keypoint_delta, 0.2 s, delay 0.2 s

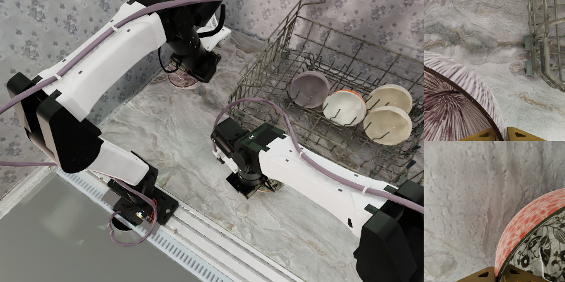R 108 648 279, 14 98 17, 73 -22 65, 3. L -13 466 478, 24 91 34, 80 1 -60, 5. Camera 706, 1 85 53, 100 -1 0

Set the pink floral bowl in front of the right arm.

R498508498511499496504500490 L497506493493503500501502496
